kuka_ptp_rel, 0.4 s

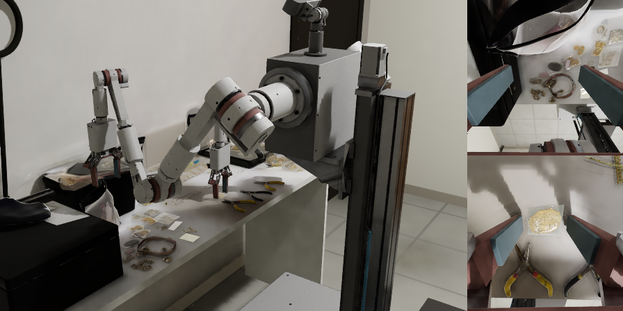R joints 133 -97 -120 -81 18 121 31, 409 -83 14, 0 0 -100, 7 -100 0, 55. L joints -127 -89 101 -113 -14 149 -19, 473 402 209, -1 1 -100, -2 -100 -1, 78. Camera -754 1447 865, 55 -76 -34, -81 -58 0

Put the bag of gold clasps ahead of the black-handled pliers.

R: PTP_REL {A1 4.32, A2 1.77, A3 1.08, A4 0.25, A5 3.43, A6 2.96, A7 -0.18}
R: GRIP(51.8)
